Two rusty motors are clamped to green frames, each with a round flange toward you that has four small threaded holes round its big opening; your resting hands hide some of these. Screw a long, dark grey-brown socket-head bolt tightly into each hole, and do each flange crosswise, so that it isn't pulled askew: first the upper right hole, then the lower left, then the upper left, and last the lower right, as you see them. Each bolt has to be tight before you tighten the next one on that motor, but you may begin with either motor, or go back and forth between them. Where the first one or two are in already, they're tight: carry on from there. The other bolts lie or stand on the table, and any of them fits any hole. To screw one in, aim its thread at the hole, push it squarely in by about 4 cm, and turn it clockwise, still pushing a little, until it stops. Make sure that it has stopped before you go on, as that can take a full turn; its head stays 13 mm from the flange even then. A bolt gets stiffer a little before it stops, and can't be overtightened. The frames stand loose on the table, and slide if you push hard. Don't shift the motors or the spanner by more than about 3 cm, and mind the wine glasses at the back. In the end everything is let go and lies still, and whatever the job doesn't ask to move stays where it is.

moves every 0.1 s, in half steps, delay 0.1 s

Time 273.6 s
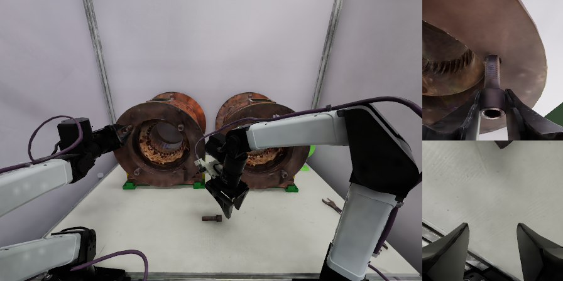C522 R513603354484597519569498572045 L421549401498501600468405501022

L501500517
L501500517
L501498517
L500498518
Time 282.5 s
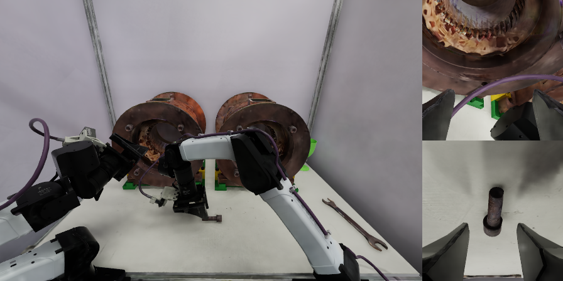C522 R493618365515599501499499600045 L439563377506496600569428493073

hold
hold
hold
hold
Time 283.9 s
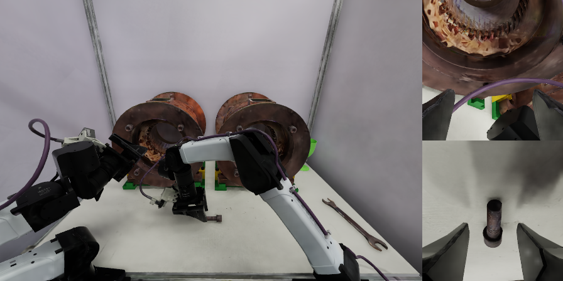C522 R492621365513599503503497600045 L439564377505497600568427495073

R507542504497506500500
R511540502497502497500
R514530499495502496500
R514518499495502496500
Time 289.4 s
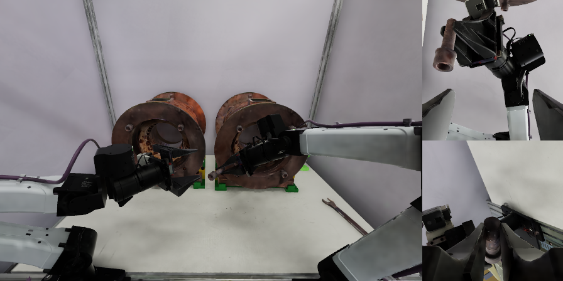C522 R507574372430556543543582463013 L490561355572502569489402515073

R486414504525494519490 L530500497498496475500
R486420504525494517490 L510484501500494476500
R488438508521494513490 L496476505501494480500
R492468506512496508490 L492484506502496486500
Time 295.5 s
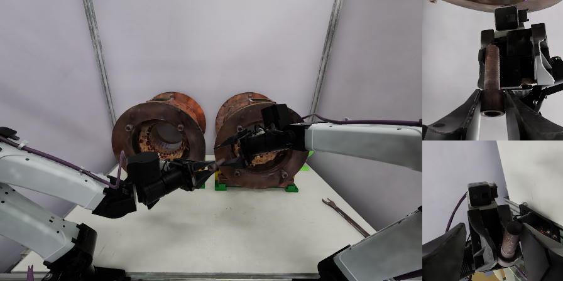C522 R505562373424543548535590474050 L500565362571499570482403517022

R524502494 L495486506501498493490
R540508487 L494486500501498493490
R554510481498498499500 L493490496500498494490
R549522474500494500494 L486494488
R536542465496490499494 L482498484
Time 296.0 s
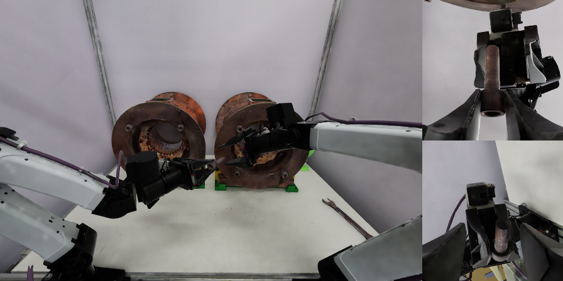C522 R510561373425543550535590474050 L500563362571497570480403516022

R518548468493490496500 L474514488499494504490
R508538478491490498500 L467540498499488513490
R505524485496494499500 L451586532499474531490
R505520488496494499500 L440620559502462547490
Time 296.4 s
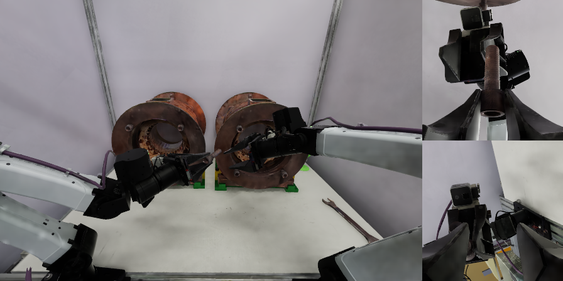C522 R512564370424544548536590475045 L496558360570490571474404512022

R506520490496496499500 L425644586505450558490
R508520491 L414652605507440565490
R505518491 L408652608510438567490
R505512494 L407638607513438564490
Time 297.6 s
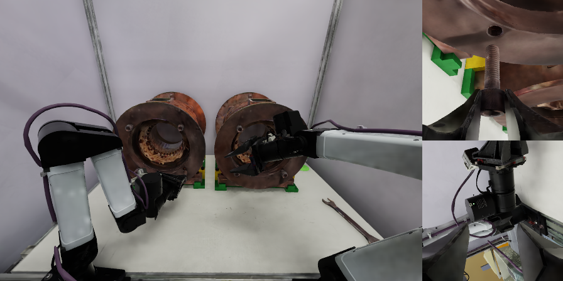C522 R513566369423545545536589474045 L471597394516506599529404501022

L492510503499496507490
L490516502496496507490
L490518502496496507490
L490518502496496507490
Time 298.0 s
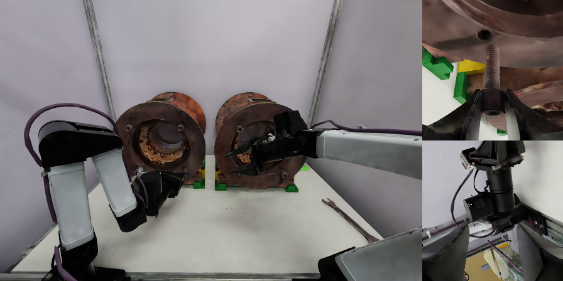C522 R513566369423545545536589474045 L471595395516504599528404499022

L490516502496496507490
L492512501498496506490
L493508502
L494508500
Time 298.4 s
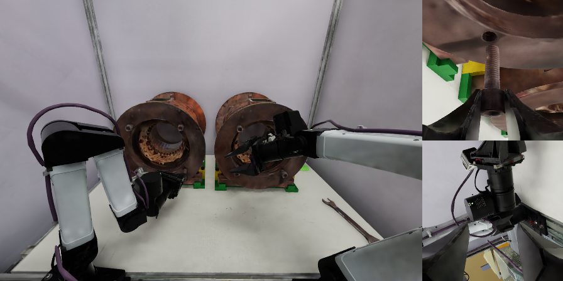C522 R513566369423545545536589474045 L471597395515505599530405500022

L497508500
L498504499
L498504499
hold
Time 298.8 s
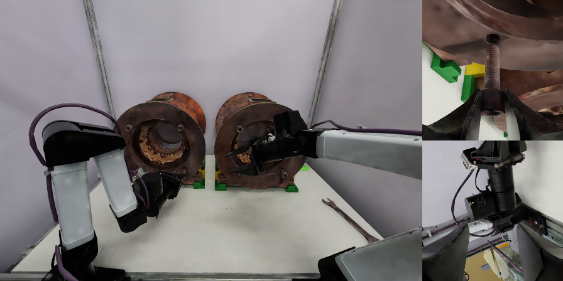C522 R513566369423545545536589474045 L470597395514505599531405501022

hold
L497502503
L496500507
L496500510
L501500508
L506500505
L512500505500506500490
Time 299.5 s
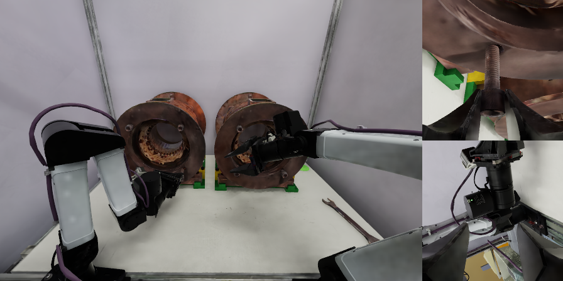C522 R513566369423545545536589474045 L468597397511505599531405501022

L513500503500508500490
L513500503500506500490
L513496503500506500490
L514494502501506498490
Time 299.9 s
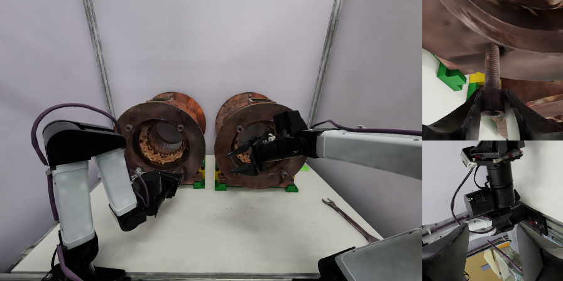C522 R513566369423545545536589474045 L467598397511506599531405502022

L513496501500506500490
L508498499
L503500500
L502500501
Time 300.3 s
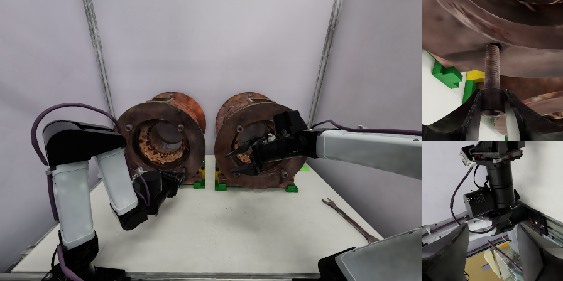C522 R513566369423545546536589474045 L469598397514506599531405501022

hold
L499494502
L497494500
L497494500
L497494500
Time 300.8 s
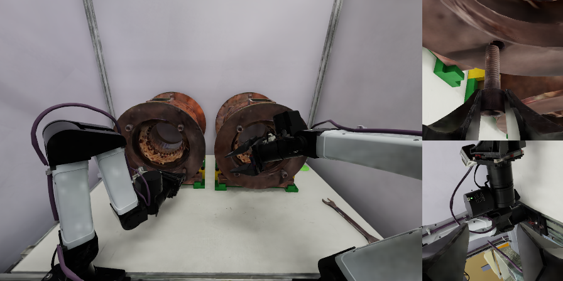C522 R513566369423545546536589474045 L469598397514506599532405501022

L497494500
hold
hold
hold
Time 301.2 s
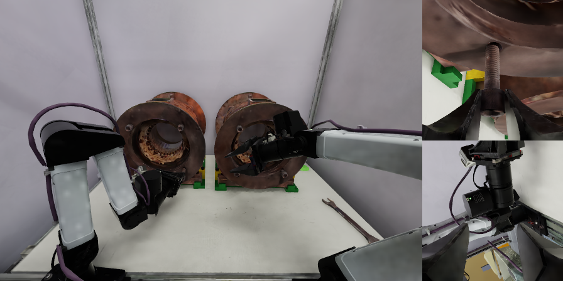C522 R513566369423545546536589474045 L469597397514506599531405501022

L500500500500500494490
L500500503498500490490
L500500503499500492490
L502500501499500492490
L504500501498500493490
L504500501498500493490
L506500502500500494490
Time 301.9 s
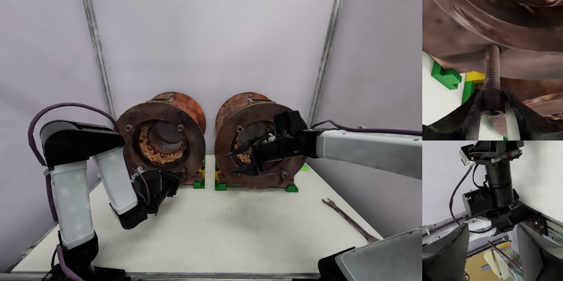C522 R513566369423545546536589474045 L469597398513506599530405501022

L505500504
L503502508
L502504510
L502504513
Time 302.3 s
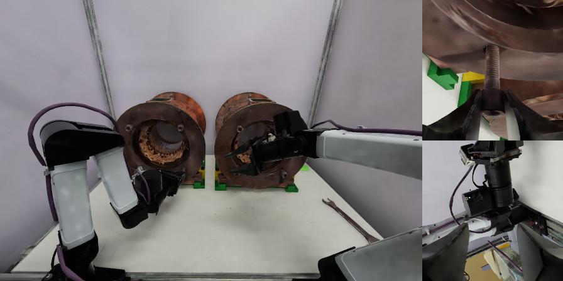C522 R513566369423545546536589474045 L469596398513505599528404501022

L501504517
L500504518497502503490
L499504520498504506490
L499504520498504506490
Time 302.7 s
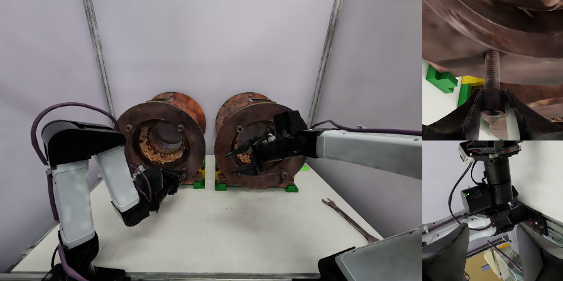C522 R513566369423545546536589474045 L469597400514506599528404501022

L500504518498504506490
L501502517
L501502517
L503504518
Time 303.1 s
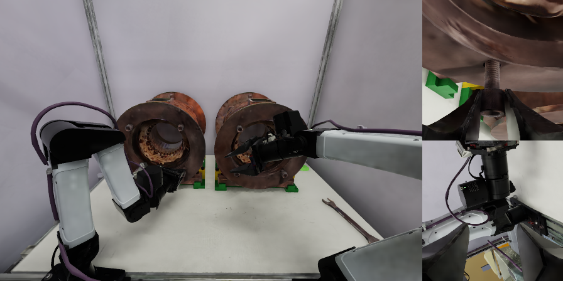C522 R513566369423545546536589474045 L469597403515507599529404502022

L501504517
L501504517
L501506520
L501506517
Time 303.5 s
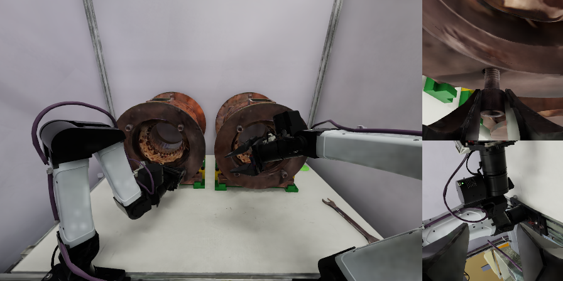C522 R513566369423545546536589474045 L469596405516507599529404502022

L501504520
L499504520
L500504518
L500500500500500500490
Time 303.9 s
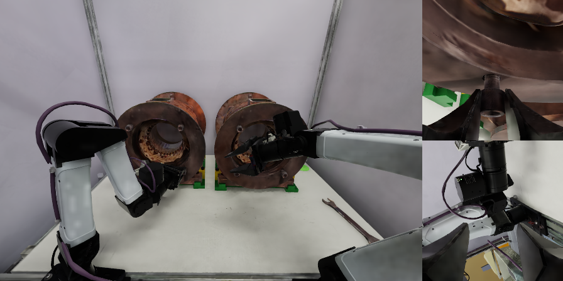C522 R513566369423545546536589474045 L469597407516507598529404503022

hold
L498500499
L498500496
L497500495
L498502493
L498500493
L494508498499498523490
L492518503498496546490
L490518502497496580490
L487518502495496607490
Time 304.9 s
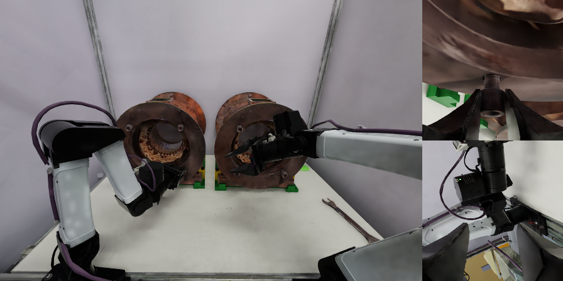C522 R513566369423545546536589474045 L469597407516508598537407502022

L487512502493494624490
L486508504492494634490
L489506504495494636490
L489504504495496636490
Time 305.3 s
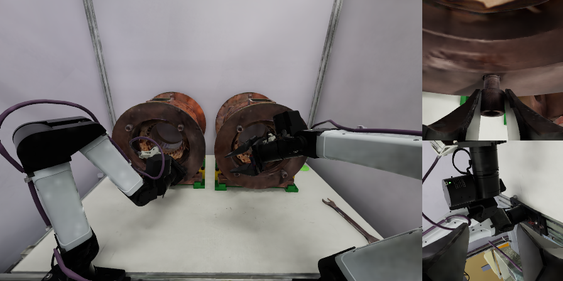C522 R513566369423545546536589474045 L470596407510515598577437502022

L490500502497496638490
L492498501496496639490
L494492500500494638490
L496488502503494637490
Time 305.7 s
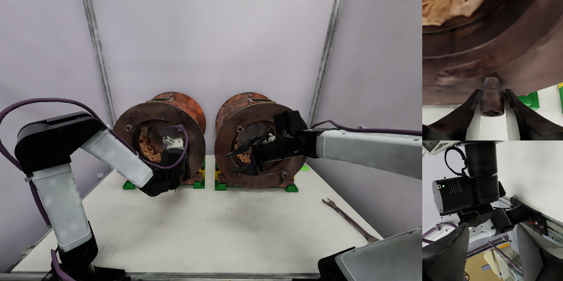C522 R513566369423545546536589474045 L471597408500519598600493501022

L499486502503494637490
L500484500503494637490
L502484501502494635490
L503484500502494632490
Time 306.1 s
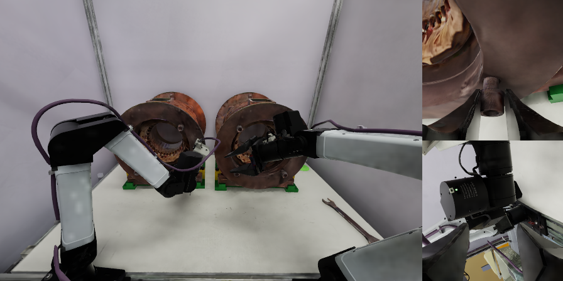C522 R513566369423545546536589474045 L472597408489516598584555501022

L503486500503496625490
L503486500501496620490
L501490498501496612490
L500500500500500500490
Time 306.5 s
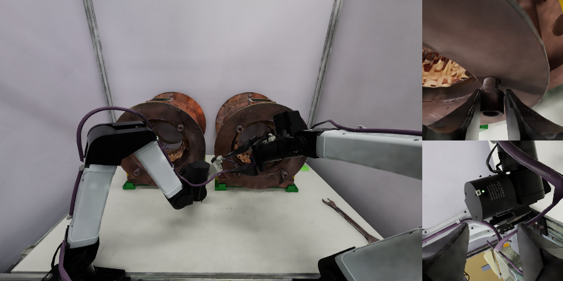C522 R513566369423545546536589474045 L472598408482506598541591502022

L500500500500500500490
L500500497499500489490
hold
hold
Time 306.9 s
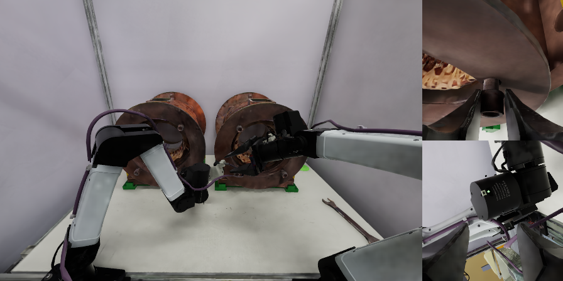C522 R513566369423545546536589474045 L472598408481505598536593502021

L503496500497500524490
L504490501496500544490
L502492501496500571490
L502494501499500589490
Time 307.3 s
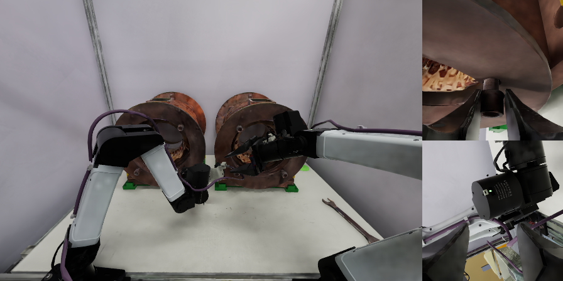C522 R513566369423545546536589474045 L472599408482504598528596501021

L500500500500500500490
L500500500500500500490
L500500500498500490490
hold
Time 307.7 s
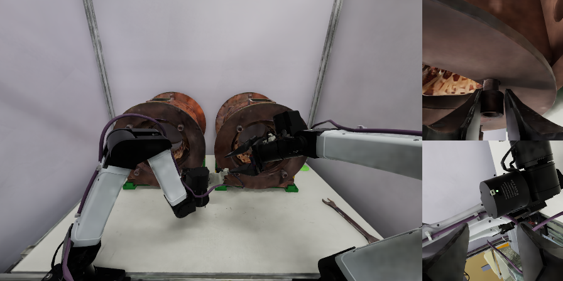C522 R513566369423545546536589474045 L472599408482502598516599501021

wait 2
L499502502498500514490
L499502502498500530490
L499504502497500540490
L499504502499500544490
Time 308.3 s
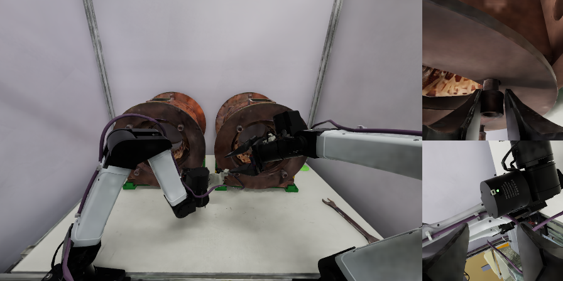C522 R513566369423545546536589474045 L472599408482501598511599501022

L499502502498500538490
L499502502498500533490
L499502502497500524540
L499502502497500521540
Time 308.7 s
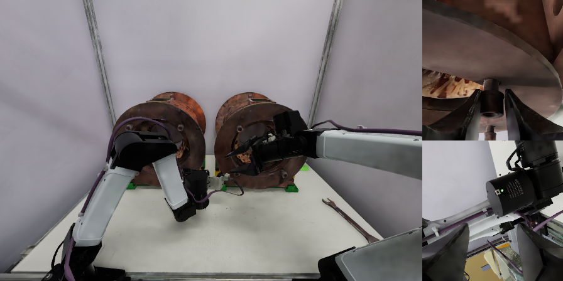C522 R513566369423545546536589474045 L472599408482499598501600502023

L499502502497500516540
L499508502497500513516
L499512502498500509512
L499514502498500506507
